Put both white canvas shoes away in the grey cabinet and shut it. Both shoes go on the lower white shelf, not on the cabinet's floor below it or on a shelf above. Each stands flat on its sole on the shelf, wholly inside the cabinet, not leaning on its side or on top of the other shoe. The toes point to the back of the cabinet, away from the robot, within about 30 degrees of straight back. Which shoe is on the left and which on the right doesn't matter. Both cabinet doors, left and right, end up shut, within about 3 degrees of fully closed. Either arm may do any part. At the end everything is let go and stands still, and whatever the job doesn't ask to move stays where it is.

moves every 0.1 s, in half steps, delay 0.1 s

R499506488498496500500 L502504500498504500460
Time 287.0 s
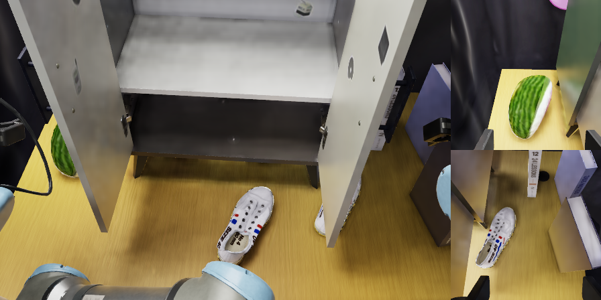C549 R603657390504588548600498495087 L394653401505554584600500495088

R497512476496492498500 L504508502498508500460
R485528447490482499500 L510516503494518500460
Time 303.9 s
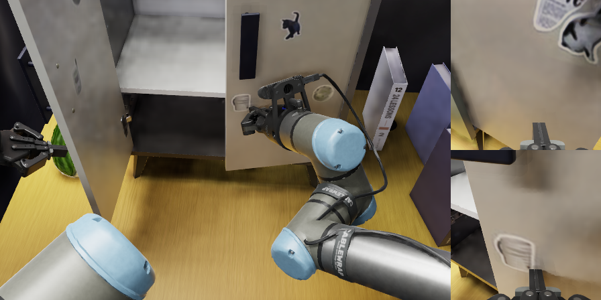C549 R514673429464550579591500542000 L420674400579550535540500408000

R496498534500508500500
R499498516
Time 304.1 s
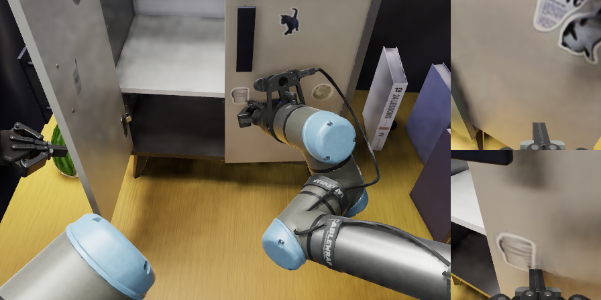C549 R513673433467550580592500539000 L420674400579550535540500408000

R498498508
hold
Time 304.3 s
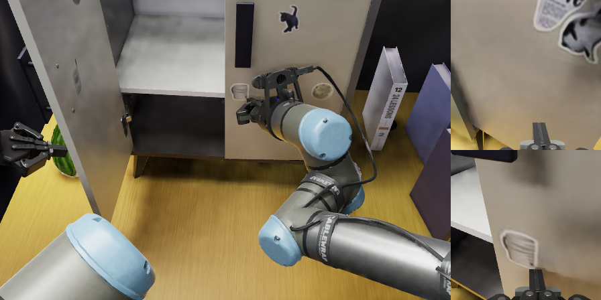C549 R513673434468550580593500537000 L420674400579550535540500408000

hold
hold
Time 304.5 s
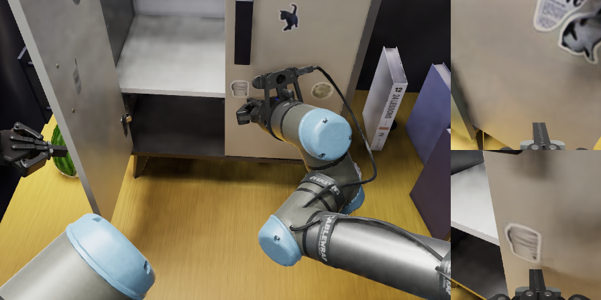C549 R513673434468550580593500537000 L420674400579550535540500408000

hold
hold
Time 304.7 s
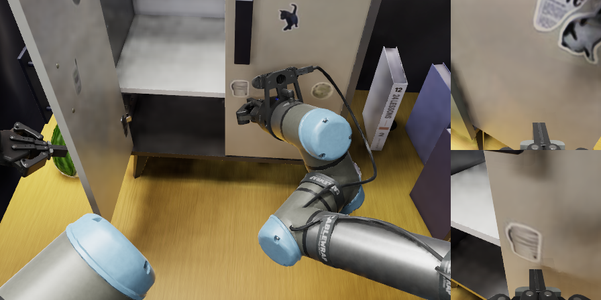C549 R513673434468550580593500537000 L420674400579550535540500408000

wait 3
R505500488500500500540
R511500475500502500540
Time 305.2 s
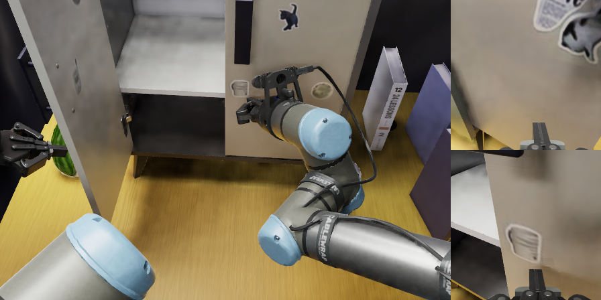C549 R513673434468550580593500537000 L420674400579550535540500408000

R529518450496506500540
R542534437492510500540
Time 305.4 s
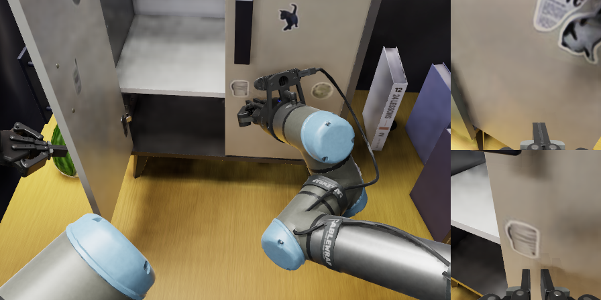C549 R514673432468550580593500536020 L420674400579550535540500408000

R570566436486520501540
R587586445484526499540
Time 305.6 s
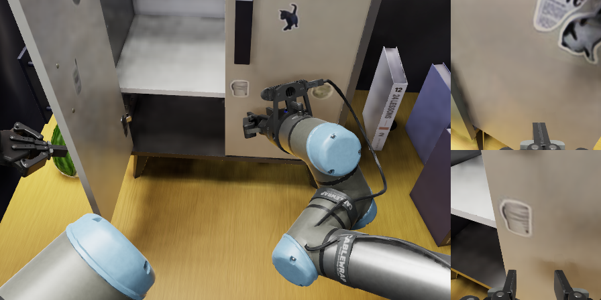C549 R520678425472553580595502531052 L420674400579550535540500408000

R604606460480534499535
R606608469480536499521
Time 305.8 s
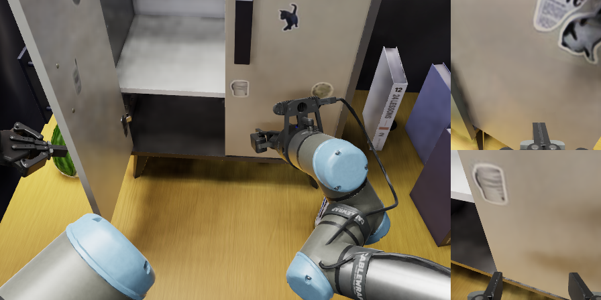C549 R530687420481558579598503521079 L420674400579550535540500408000

R609610481480542499508
R613610485482542497500
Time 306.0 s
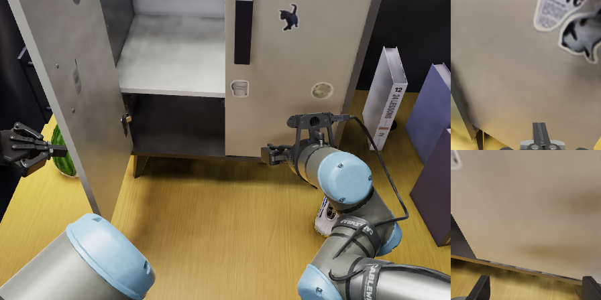C549 R539697419491563577600504508087 L420674400579550535540500408000

R616608491480544497500
R616608495480544497500
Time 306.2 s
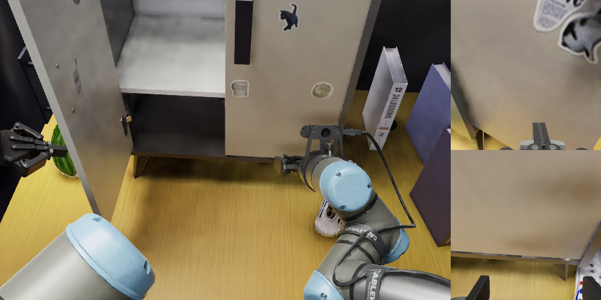C549 R547704418499566575600504498087 L420674400579550535540500408000

R612608501480546499500
R609612505482544499500
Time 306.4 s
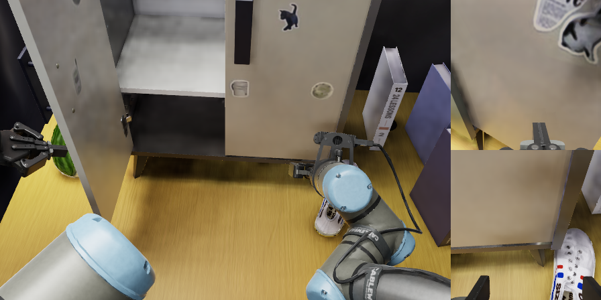C549 R557713418510571570599503483087 L420674400579550535540500408000

R585602511486532499500
R565594514490522499500
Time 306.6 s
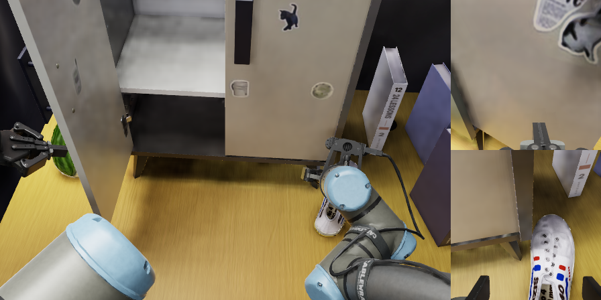C549 R567723419519575564595502470087 L420674400579550535540500408000

R535568512494510500500
R523550509496506500500
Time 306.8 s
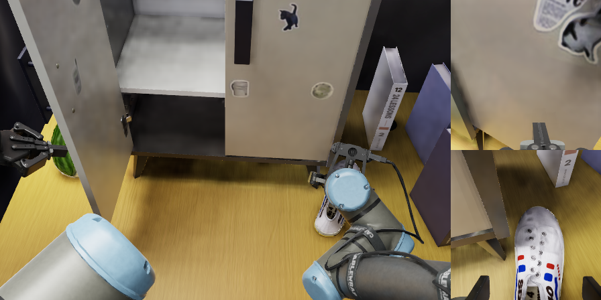C549 R572731420523576561593500464087 L420674400579550535540500408000

R506522502
R504512500
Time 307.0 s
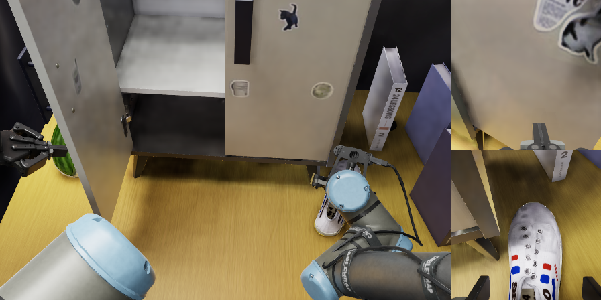C549 R573735421523577560593500463087 L420674400579550535540500408000

hold
hold
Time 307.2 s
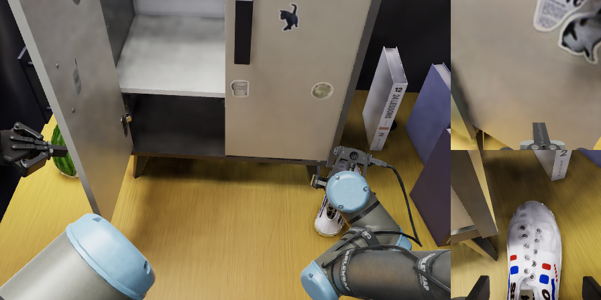C549 R574735421524577560593500463087 L420674400579550535540500408000

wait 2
R502514504
R505524510
R509550519
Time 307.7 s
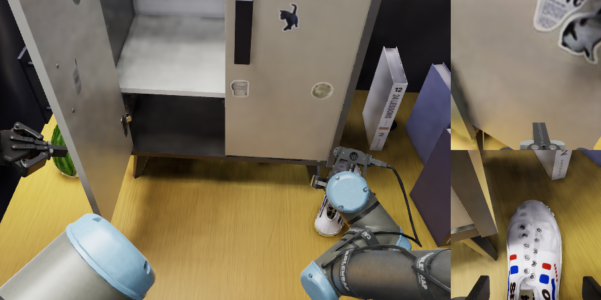C549 R574737422524577560593500463087 L420674400579550535540500408000

R512566525
R511570523
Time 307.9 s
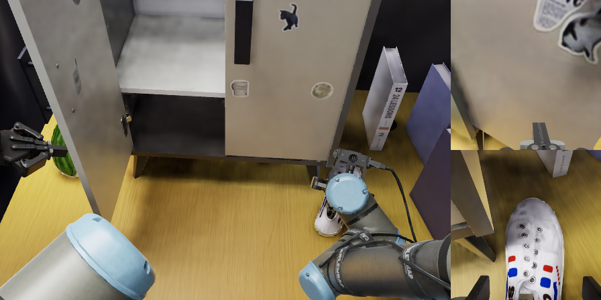C549 R575741423524577560593500463087 L420674400579550535540500408000

R509562519
R505544514
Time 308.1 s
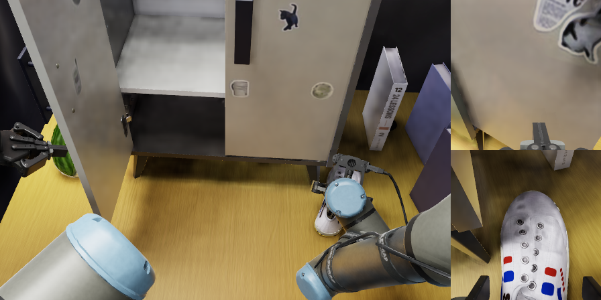C549 R576747425524577559593500463087 L420674400579550535540500408000

R505536512
R502526508
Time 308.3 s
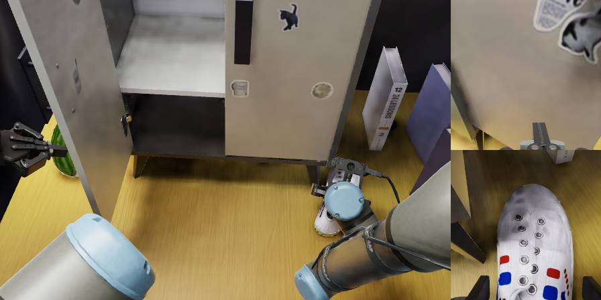C549 R576752426524577559593500463087 L420674400579550535540500408000

R502526506
R500516504
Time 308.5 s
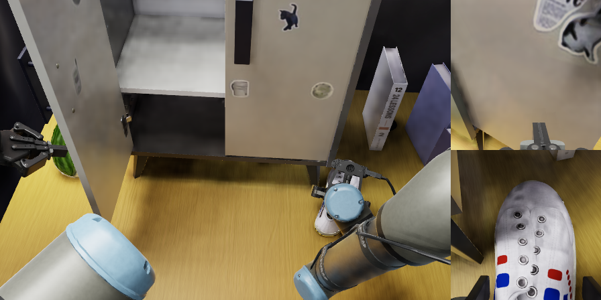C549 R577754427524577559593500463087 L420674400579550535540500408000

R500506504
hold
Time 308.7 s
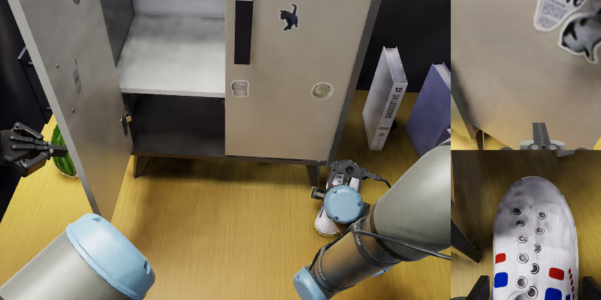C549 R577756427524577559593500463087 L420674400579550535540500408000

hold
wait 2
R498500500500500500460
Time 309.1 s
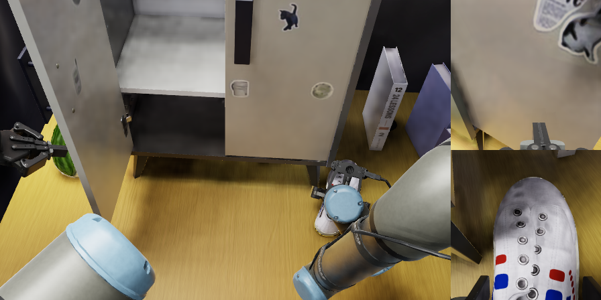C549 R577755428524577559593500463087 L420674400579550535540500408000

R498498500500500500460
R498498500500500500460
